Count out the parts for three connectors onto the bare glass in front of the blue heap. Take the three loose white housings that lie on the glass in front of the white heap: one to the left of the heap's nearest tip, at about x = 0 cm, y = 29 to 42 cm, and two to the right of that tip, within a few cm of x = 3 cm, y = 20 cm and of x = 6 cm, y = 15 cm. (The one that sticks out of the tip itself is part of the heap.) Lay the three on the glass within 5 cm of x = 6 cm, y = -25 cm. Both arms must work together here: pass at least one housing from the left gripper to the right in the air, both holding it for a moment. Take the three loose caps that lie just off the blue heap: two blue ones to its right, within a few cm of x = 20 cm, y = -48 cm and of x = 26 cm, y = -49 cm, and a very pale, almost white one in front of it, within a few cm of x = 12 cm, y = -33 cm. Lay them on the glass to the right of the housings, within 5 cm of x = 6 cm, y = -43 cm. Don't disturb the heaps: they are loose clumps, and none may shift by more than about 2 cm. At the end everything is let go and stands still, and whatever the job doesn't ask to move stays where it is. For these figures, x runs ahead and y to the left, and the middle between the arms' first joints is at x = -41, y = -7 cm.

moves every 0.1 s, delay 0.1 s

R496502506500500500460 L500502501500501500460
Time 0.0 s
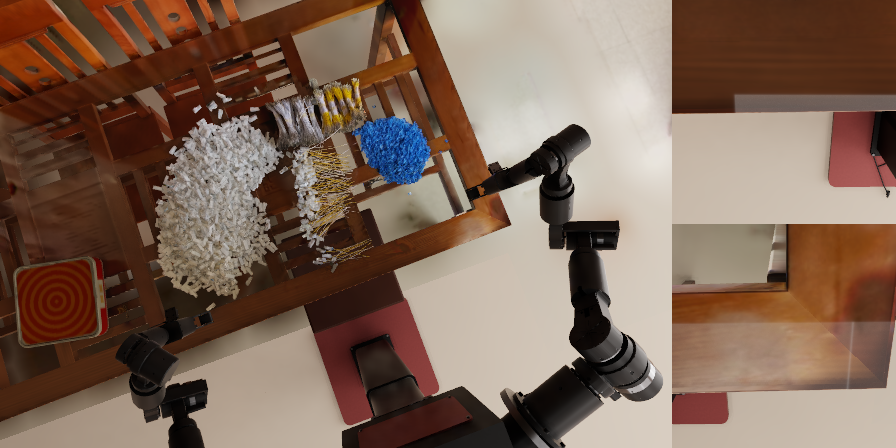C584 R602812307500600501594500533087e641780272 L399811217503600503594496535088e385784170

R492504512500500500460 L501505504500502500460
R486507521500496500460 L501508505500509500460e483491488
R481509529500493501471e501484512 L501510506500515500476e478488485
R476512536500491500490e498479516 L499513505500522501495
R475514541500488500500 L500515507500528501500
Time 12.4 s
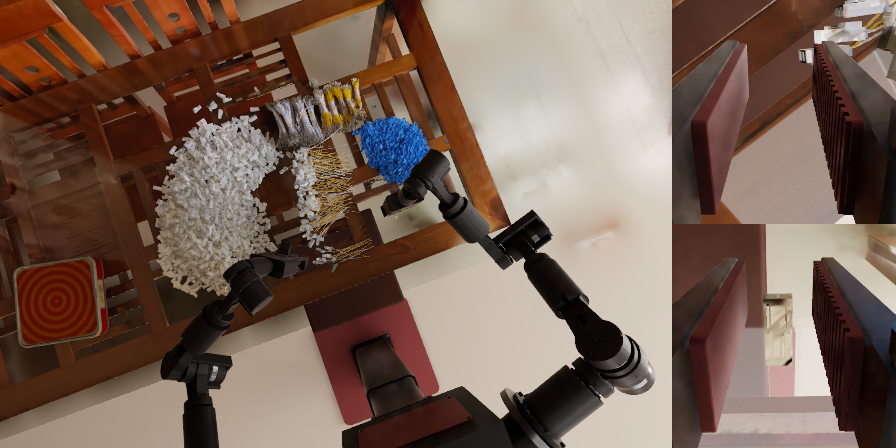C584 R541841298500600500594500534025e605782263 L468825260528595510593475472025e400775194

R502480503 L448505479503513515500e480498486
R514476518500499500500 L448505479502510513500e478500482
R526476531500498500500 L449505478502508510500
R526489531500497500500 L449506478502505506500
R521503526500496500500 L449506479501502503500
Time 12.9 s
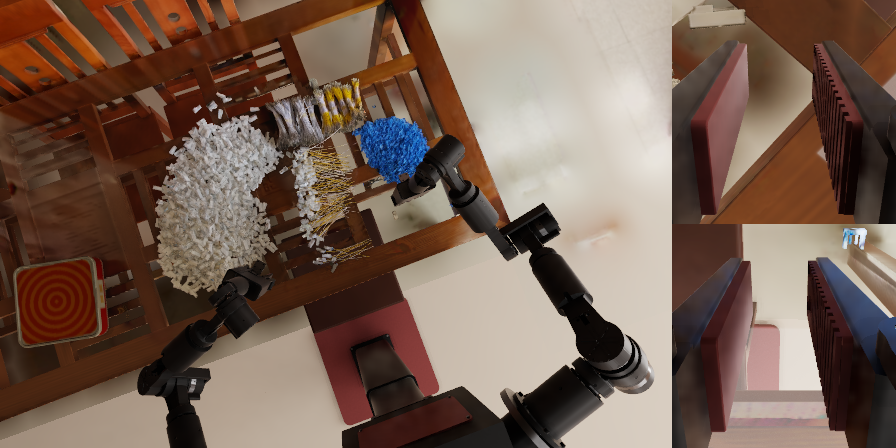C584 R550831308500600500593500537021e608778268 L439828248508599512587499451025e387774184

R511509514500497500500 L463512484
R504512504500497500500 L477518490
R501509500 L490516495
R501506499 L498513497
R500503500 L499506499
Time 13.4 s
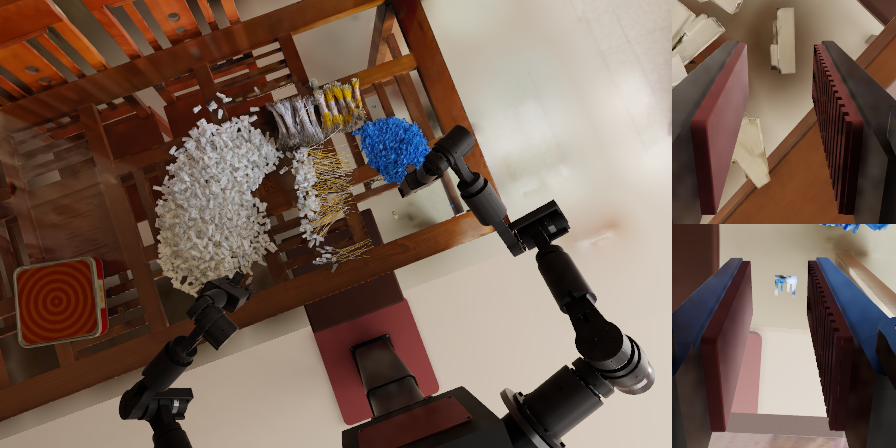C584 R553836312500600500591500541021e612777270 L428834243507599512587500451025e378774173

L500502500
Le504503501
hold
hold
hold
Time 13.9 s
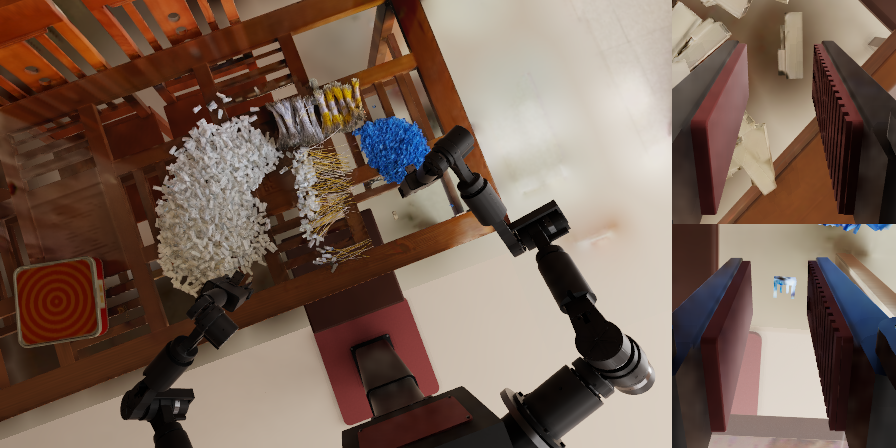C584 R553836312500600500591500541021e612778270 L428834244507599513587500451025e379775173

hold
L501501499500499500500
L503503499500497500500
L504505500
L503506500500499500500
R502505498500504500500 L501509500
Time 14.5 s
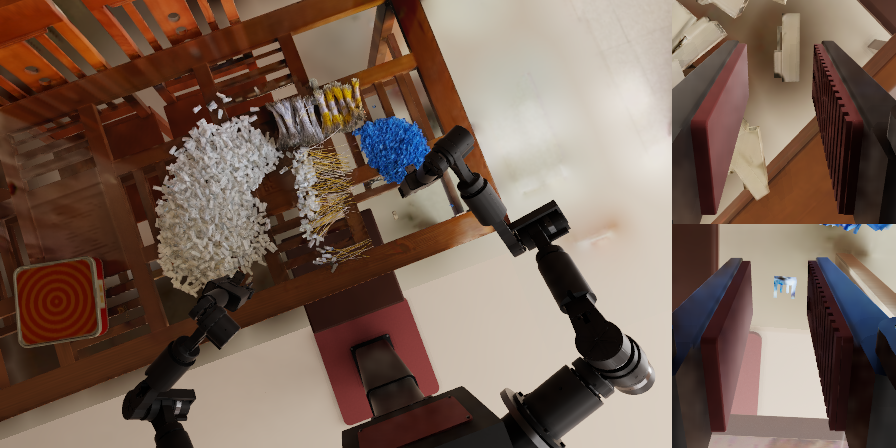C584 R553836312500600500591500541021e612778269 L428836244506599513589500454025e379776172

R504511496500508500500 L500511500
R503511497500505500500 L500508499
R501509499 L500505499
R500506500 L500504500
R501504500 L500504500
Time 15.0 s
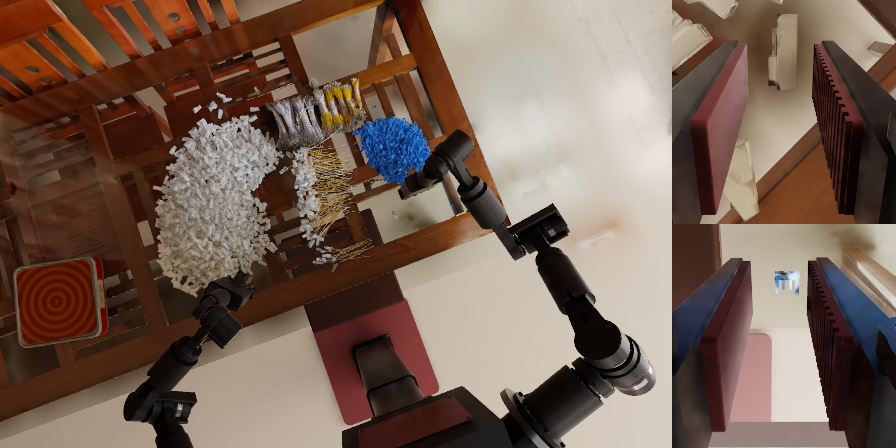C584 R554840310500600500594500535021e613780267 L428839244506599513589500454025e380777171

R501503500500501500489 L500503500500500500486
R500503500500501499489 L500502500500500500486
R500502500500500500483 L500501500500500500480
R500501499500500500491 L500501500500500500491
R501501500500500500493 L500500500500500501492
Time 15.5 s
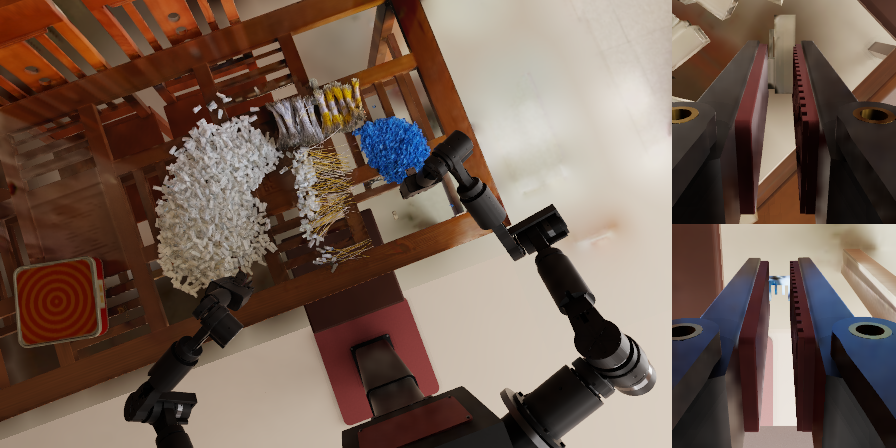C584 R553841310499600500594500535008e613781267 L428840244506599513589500454009e380777171

R501501500500500500493 L500500500500500501491
R501501500500500500493
R501498500 L500497500
R501495500 L500494499
R500489500 L500488500
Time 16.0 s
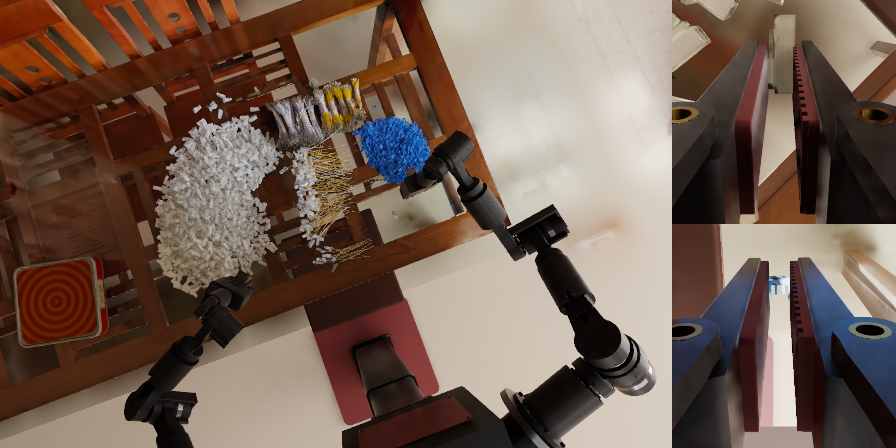C584 R554841310499600500594500535008e613781267 L428840243506599513589501454009e380777171

R500483500 L500484500
R499483500 L500483501
R500486501 L500485501
R500493500 L500492501e504501504
R500498500 L500497501e504503502
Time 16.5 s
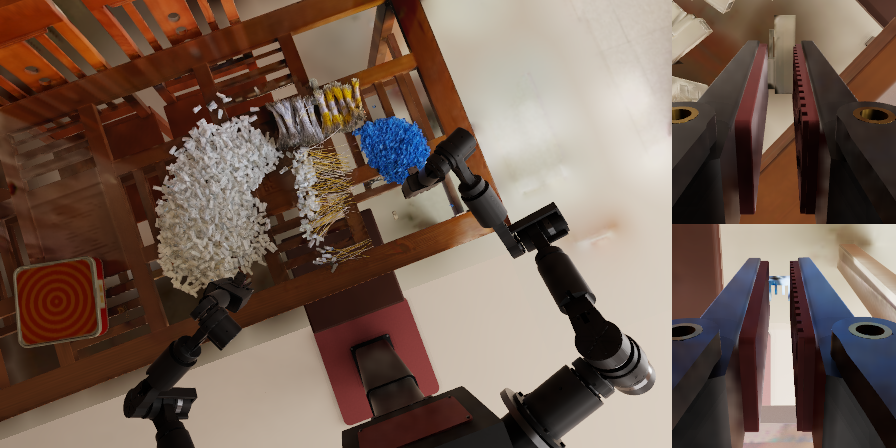C584 R554835310500600500594500535008e612779269 L428834243506599512589500454009e380776174

hold
hold
hold
R504499499 L509495505
R509498498 L519490509
R517498496 L538489517501501499491
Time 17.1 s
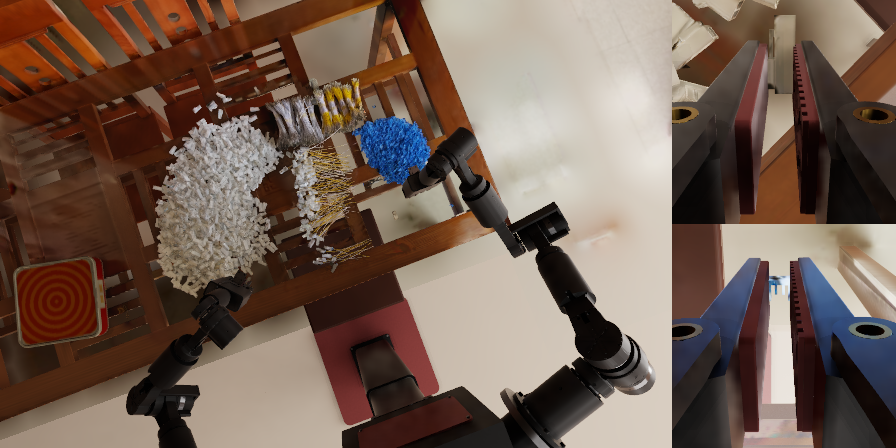C584 R555834310500600500594500535008e614779269 L431832244505599512589501455009e383776177

R524498494 L553490524502501499491
R531500492 L562493527502502499491
R536501491 L566496528503503498491
R535506491 L566498529503502498491
R530509493 L566499529503502499491
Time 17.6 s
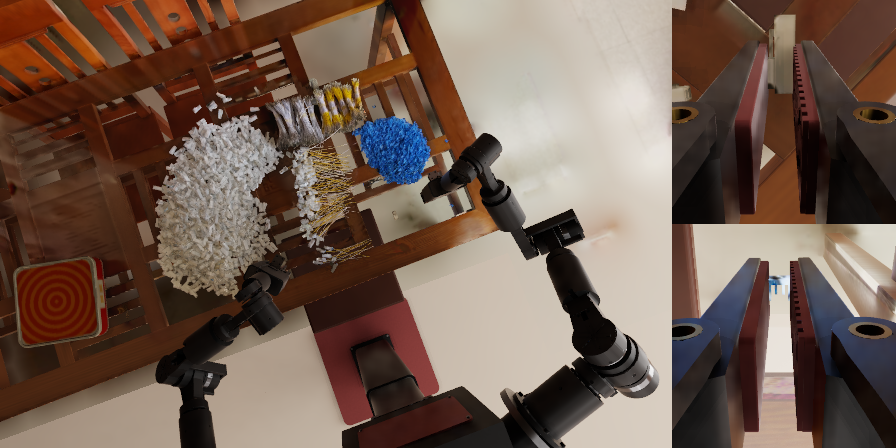C584 R569833305500600500594500535008e624784267 L459829256508598516588500453009e401775193

R520511495 L567499529503502499491
R513512496 L567499528503502499491
R507511498 L567498528503502499491
R504509499 L566498528503502498491
R502507499 L566498528503501498491
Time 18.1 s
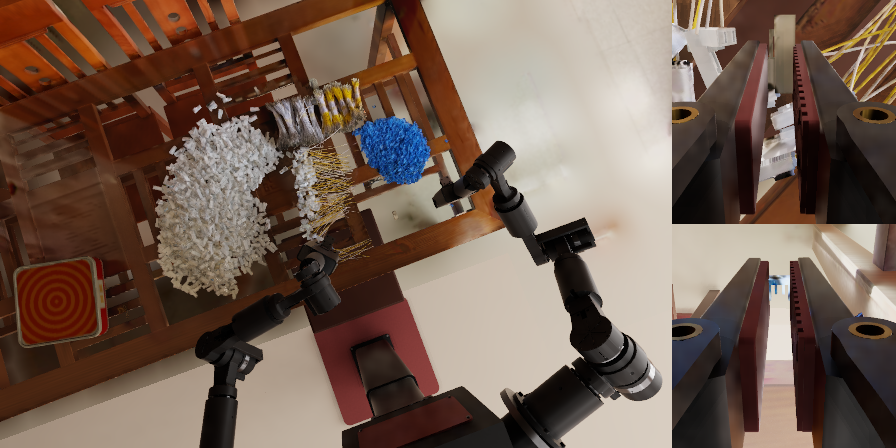C584 R577839303500600500594500534008e633788263 L493829271511597520587500451009e426770206

R501505500 L566499528503501499491
R501504500 L566502527502502499491
R501503500 L565505527502502499491
R500502500500500499514 L549514520
R500501500500500499514 L534521512502500500492e531483499
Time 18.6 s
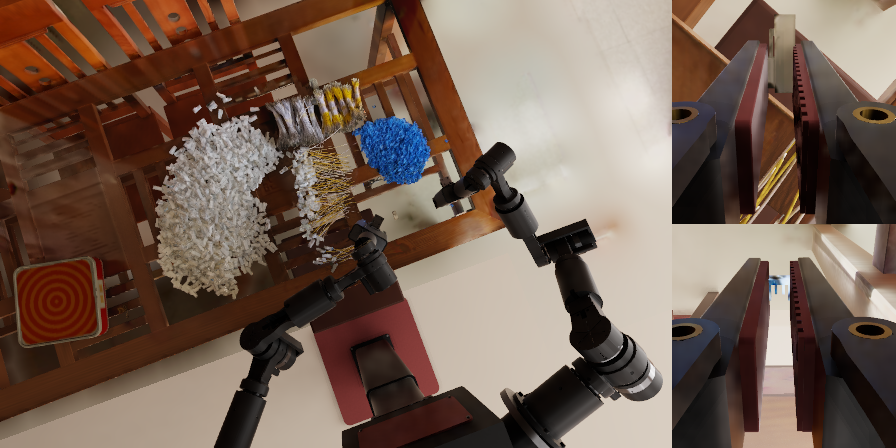C584 R578841303500600500594500535009e634788262 L530831286515596525586500449009e454759211

R500500500500500500512 L517520505e514489500
R500500500500500500505 L505514504
L502509502
L500506500
L500503500500501500518e497496502
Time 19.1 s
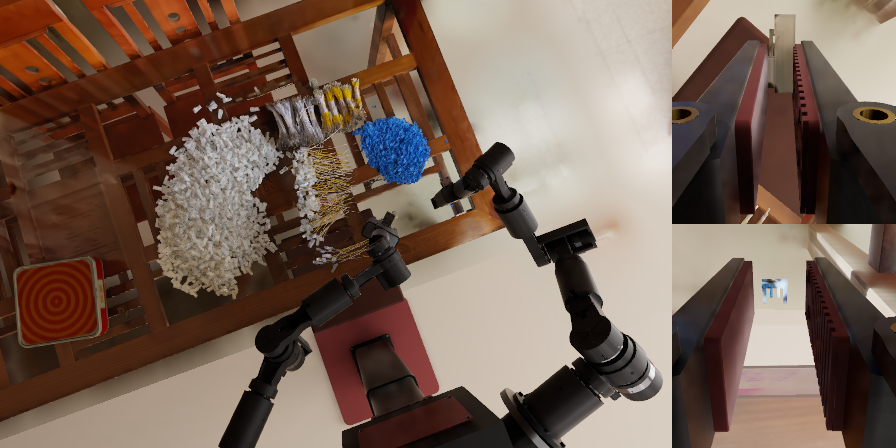C584 R578841303501600500594499535020e634788262 L533839288514596525587500450009e461755211

L500501500500500500518e497495503
L500500500500500500515
hold
hold
hold
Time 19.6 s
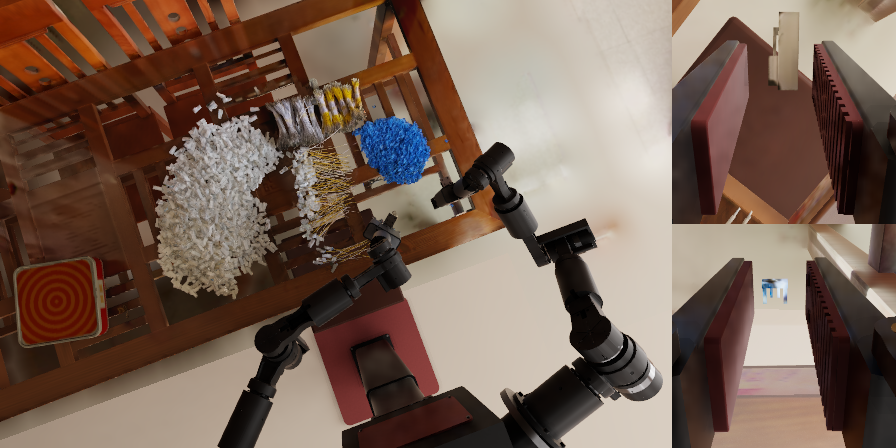C584 R578841303501600500594499535020e633788263 L534840287515596525586500449025e459754212

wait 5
R500494502 L499492500
R500488502 L498485500
R501481511 L489477497
R502476520 L481472494
R503481535 L465479490500501500500e452497510
R504488545 L454488486500503500500e441503506
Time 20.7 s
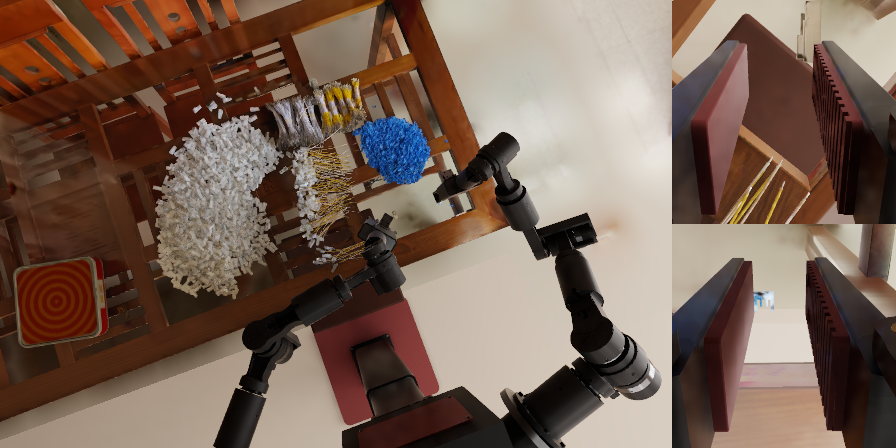C584 R578834308501600499594499535020e631783268 L529829285515596525586500448025e451753214

R506494548 L446496486500511502500
R506498549 L446500485499517503500
R507499550 L446501484499523503500
R507499549 L448501484499529503500
R506499547500502500500 L447501484498530503500
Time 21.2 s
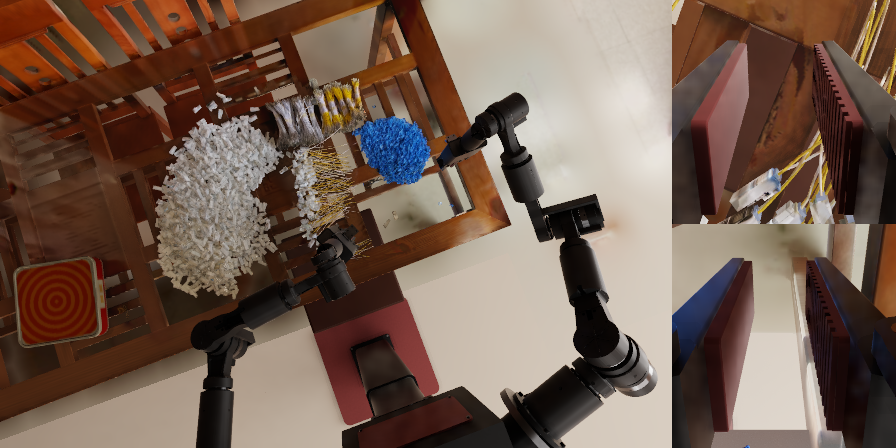C584 R582832333500600499593500536020e629771278 L503828277518597519563503423025e423755214

R506499546 L447500485498530503500
R504500537 L447500484498531504500
R503501528 L448500484498530504500
R501506515 L448500484498530504500e475498490
R500510505 L448500484498530504500e478499490
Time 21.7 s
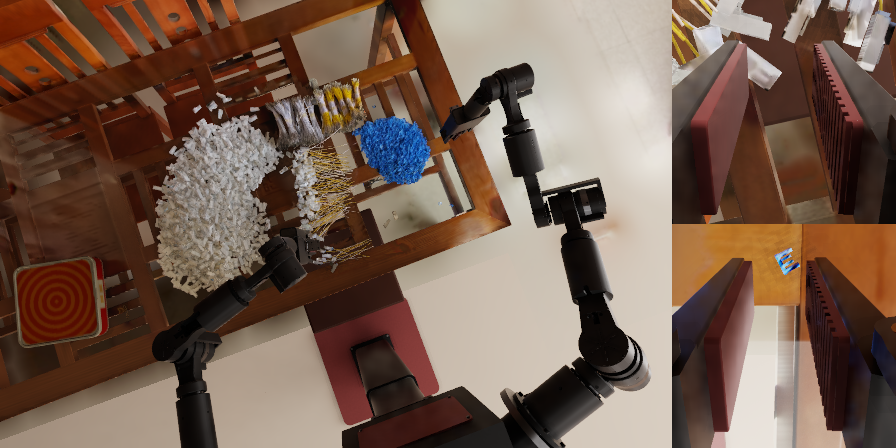C584 R584833353500600500594500534020e622758285 L475828268518598504504503400025e404753209

R500509500 L449500484498526503500
R500507500 L449500484498522503500
R500505500 L449501484499514502500
R500503500 L451501484500507501500
L464507488
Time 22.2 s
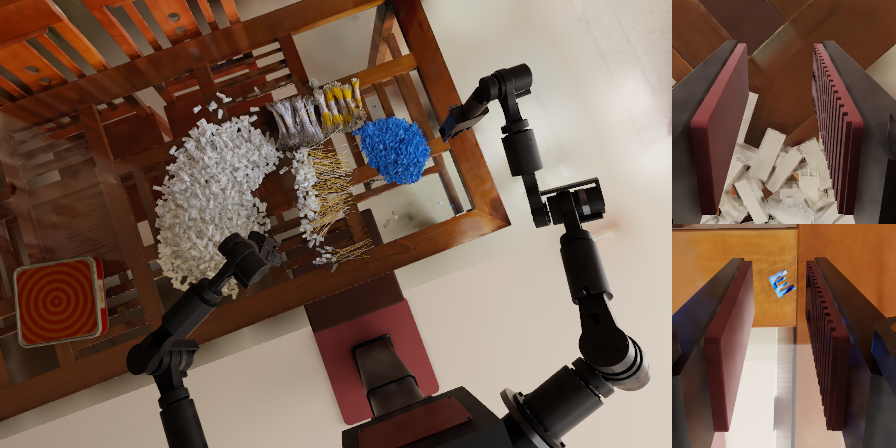C584 R584836354500600500594500534020e621758285 L449828260513599495463500407025e391752203

L477513493
L490513496
L497511498
L499506500
hold
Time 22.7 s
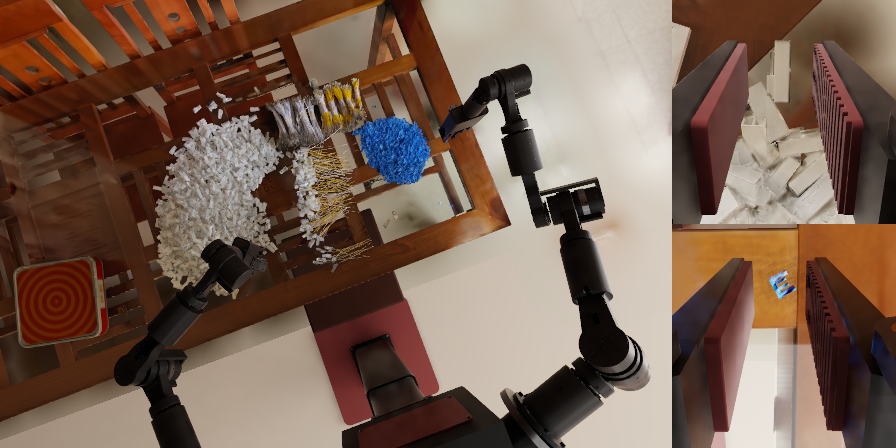C584 R584836354500600500594500534020e621758285 L441833258513599495462500407025e385754198

hold
hold
L504505499
L507511498500502500500
R501504499500486500500 L505513498
R502508497500471500500 L504514498
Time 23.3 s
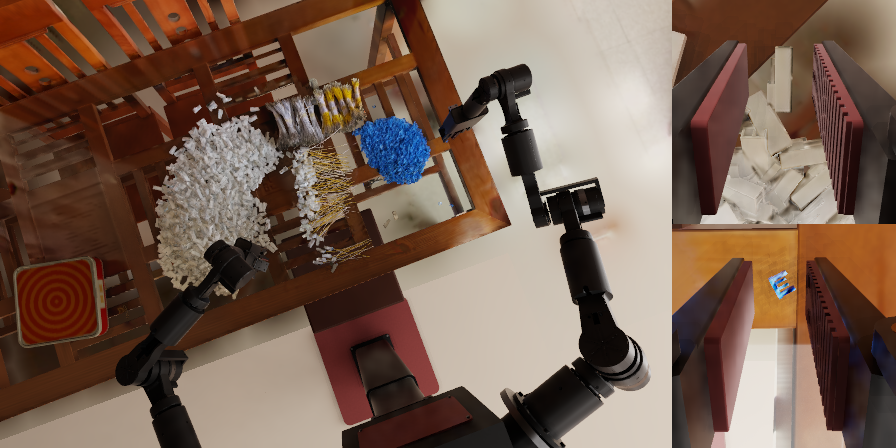C584 R585836354500600500592500538020e622758285 L442836258512599495461500408025e385755197

R502510497500478500500 L502511499
R502510499500487500500 L500508499
R501507499500494500500 L500505500
R500504500 L500504500
R500503500 L500503500500501500486
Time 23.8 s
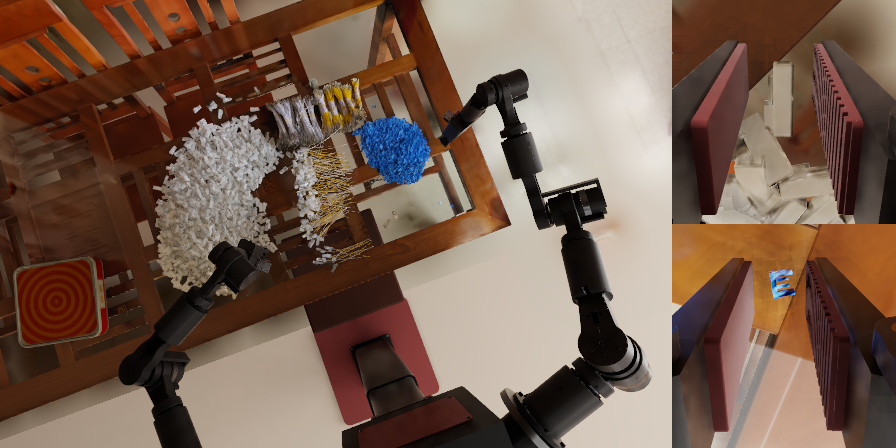C584 R585841353501600500577499564020e624760284 L442840257512599495461500408025e386756197

R500503500 L500502500500501500486
R500503500500500500489 L501501500500500500479
R500502500500500500489 L500500500500500500491
R499501500500500500484 L501500499500500500495
R501501501500500500493 L501499499500500500495
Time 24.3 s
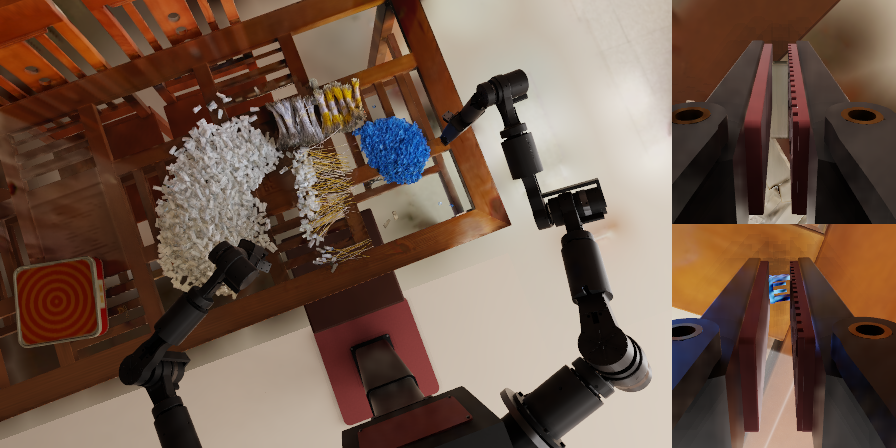C584 R584841353500600500577500564008e624760284 L442840257512599495460500408006e386757197

R501501501500500500493 L500500500500500500495
R501501501500500500493
hold
R501498501 L501499497
R501495501 L502498494
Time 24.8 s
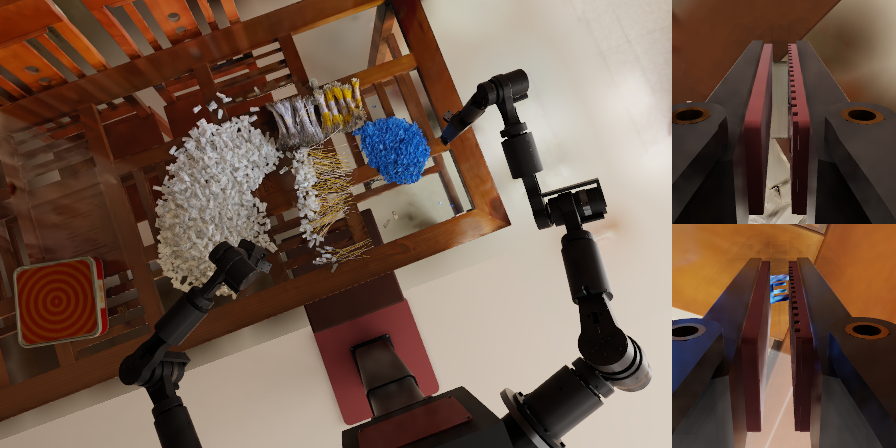C584 R584841353499600499577501564007e624760284 L443840257512599495460500408006e386757197

R501489501 L502495494
R501483500 L501493496
R500483500 L501488498
R500485501 L501484498
R500492501 L501485500
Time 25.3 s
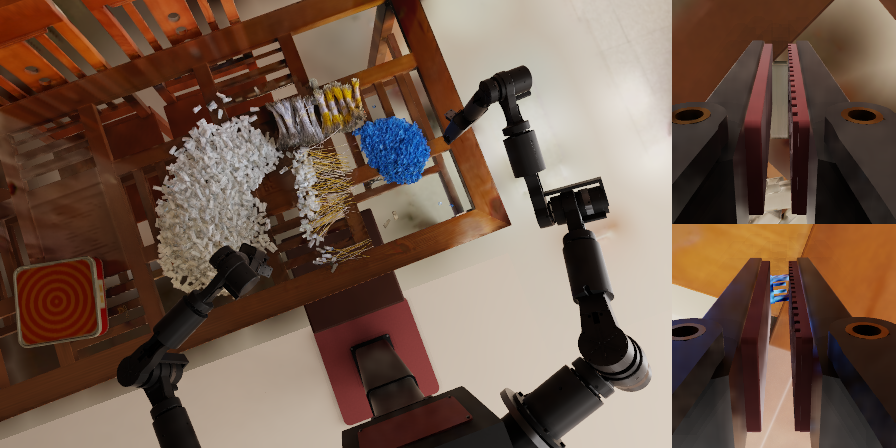C584 R586836352501600499577500564007e624759285 L443838254512599494460499408006e385756196

R499498501 L500487501
L500493501
L500498501
hold
hold
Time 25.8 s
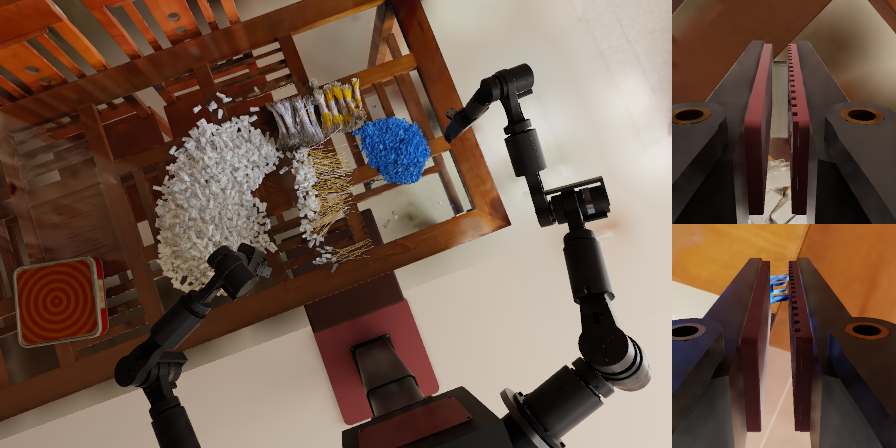C584 R586835353501600499577500564007e625758285 L443834254512599494460499408006e385754197

R500499494 L509496503500497499495
R500499488 L518492506500495499495
R500499478 L535490512500490499495
R500499470 L550491517501485498495
R500499462 L559494520502481497495
R500499456 L562498520501477497495
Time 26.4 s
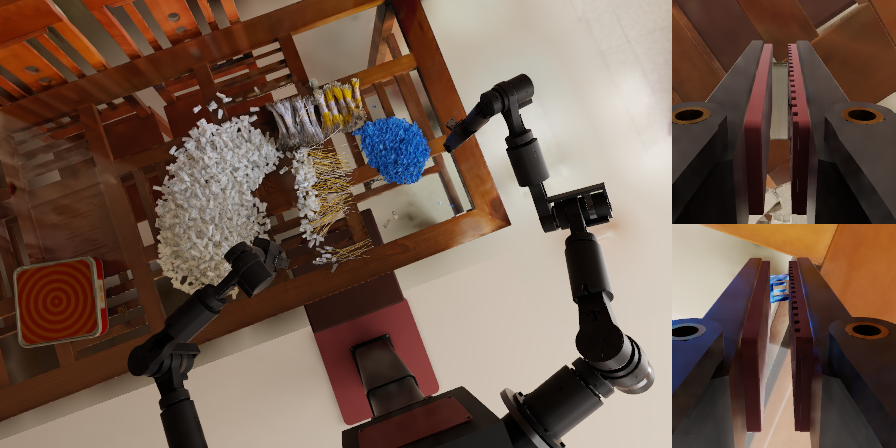C584 R585833341500600500578500563007e631766281 L462829261516599499486501401006e396755204

R500501453 L564499520501476497495
R500502453 L565499520501476497495e546510516
R500504455 L564500520502476497495e549510514
R500506457 L565500520502475497500
R500510468 L565500520501476497500
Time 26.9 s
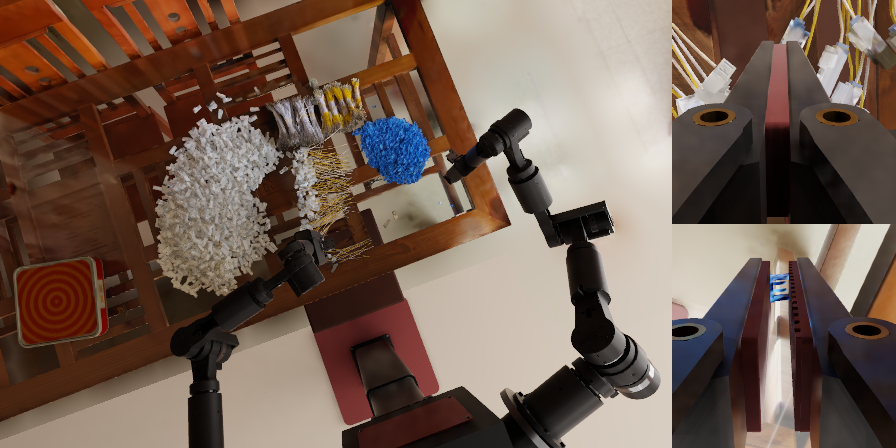C584 R584834319501600500578499563007e638777273 L492829270519598509532502405000e416758211

R500513478 L565499520501476497500
R500512487 L564499519502475497500
R500511493 L565499519502476497500
R500509497 L563504518501478498500
R500507498 L561507518501480498500
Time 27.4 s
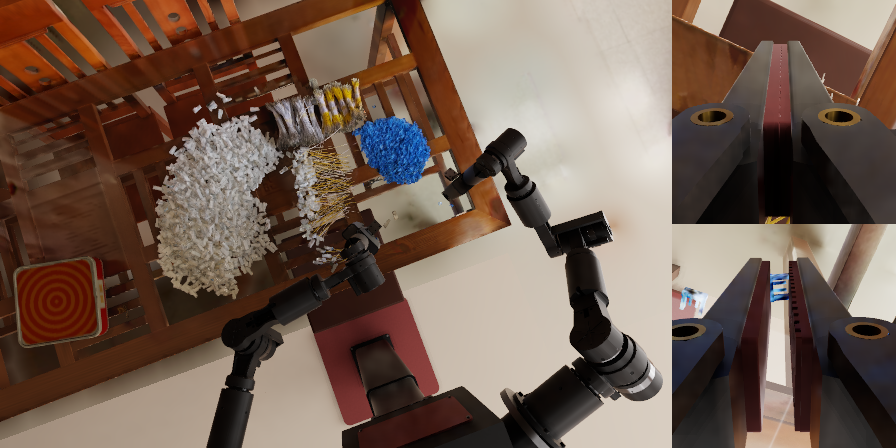C584 R583839310500600500577500564007e640783268 L524830281517596520573501432000e445754215

R500504499 L544514512501486498500
R500503500 L528519506501490499500
R500502500500500500515 L514517502500494500500
R500501500500500500515 L505513501
R500501500500500500513 L502508501
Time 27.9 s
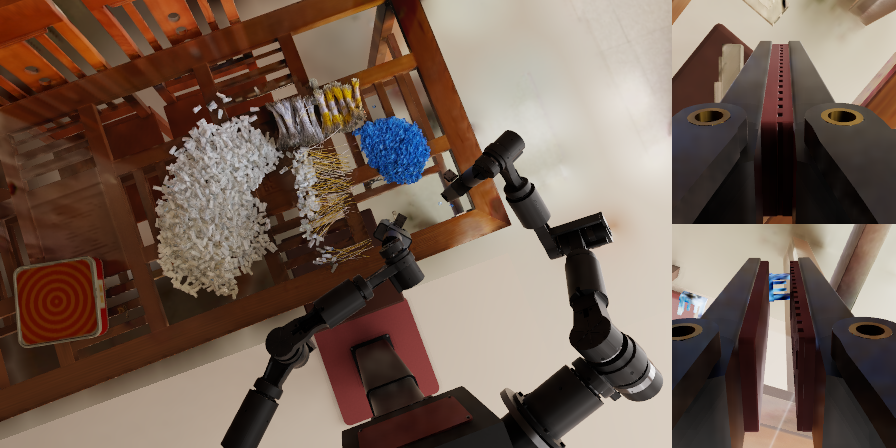C584 R583841310500600500577500564013e641784267 L541837286515596525586500449000e467749211

L500506500
L500503500500500500526
L499502500500500500526
L499503498500500500521
L500501500500500500505
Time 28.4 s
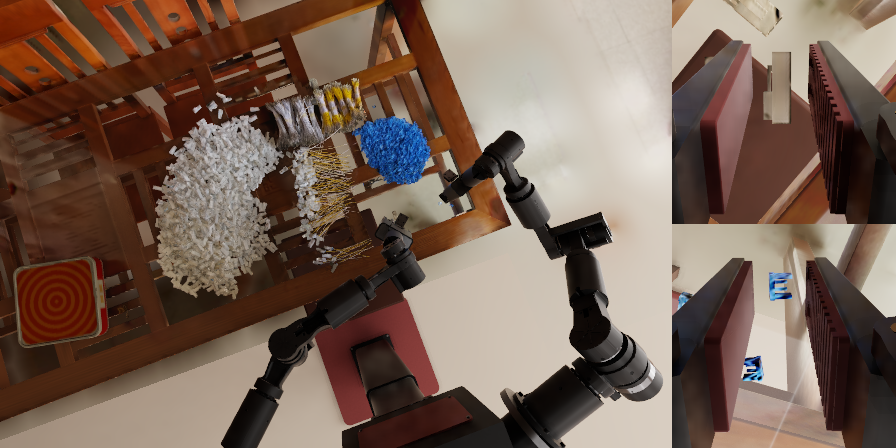C584 R583841310500600500577500564020e641784267 L542838286515596525586500449023e468748211

L500500499
hold
hold
hold
hold
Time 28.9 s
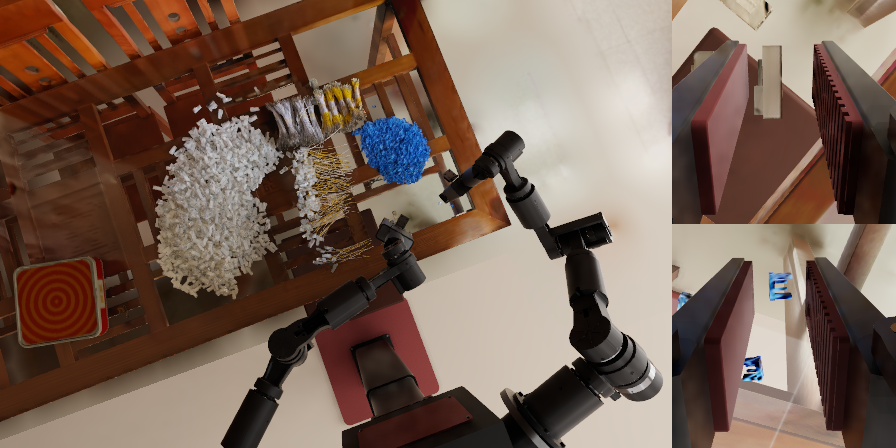C584 R583841310500600500577500564020e640783267 L542839286515596525586500449025e468748211

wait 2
R500489500 L500490499
R500478500 L499479498
R500467501501500500540 L497467495500500500540
R499458501501500500540 L496458493500500500540
R499468501500500500540 L496468496501501500540e484480511
R499480502500500500535 L497480498501501500530e488482508
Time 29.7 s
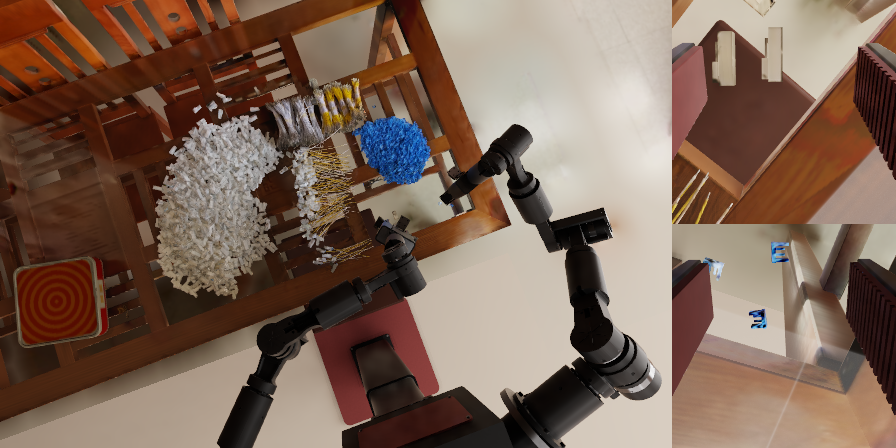C584 R584828309501600500577499563057e638780271 L541825283515596524586500449062e463743214

R500491501500500500523 L497491500500500500518
R500498500500500500512 L499497501500500500509
hold
hold
hold
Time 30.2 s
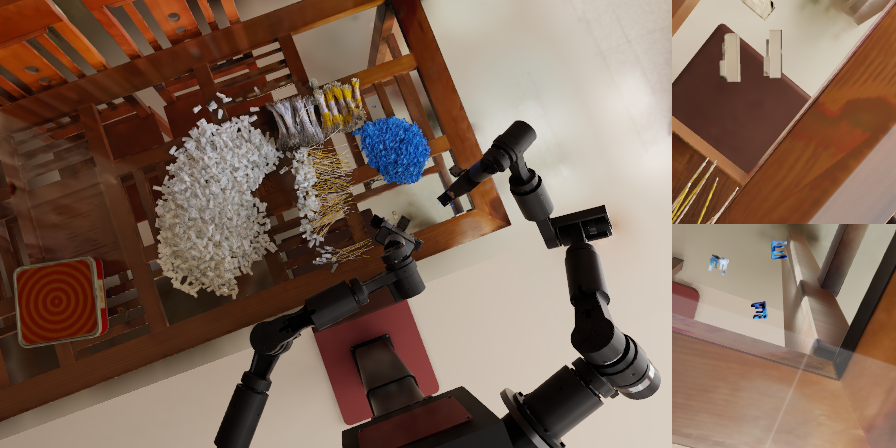C584 R584824309501600500577499563085e637778273 L540822283515596525586500449084e460739216

hold
hold
hold
hold
hold
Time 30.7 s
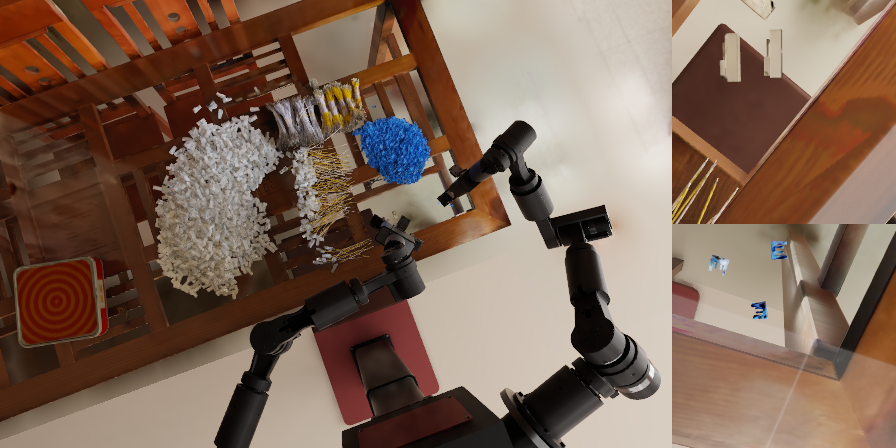C584 R584824309501600500577499563085e637778273 L540822283515596525586500449084e460739216

hold
hold
hold
hold
hold
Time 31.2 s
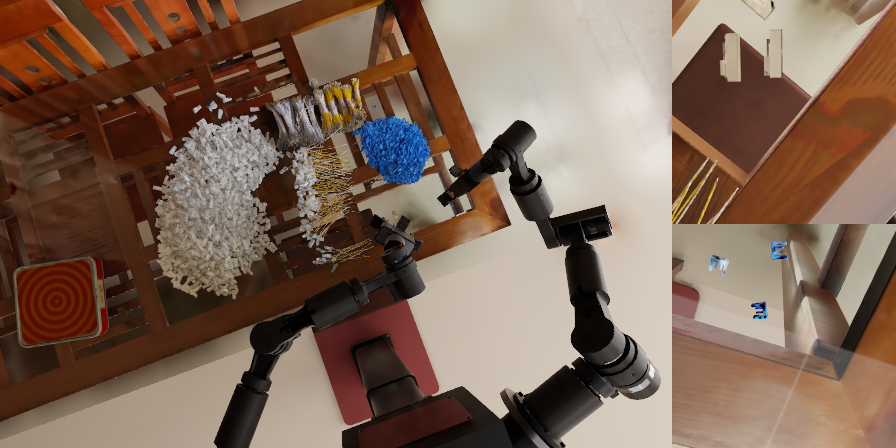C584 R584824309501600500577499563085e637778273 L540822283515596525586500449084e460739216

done
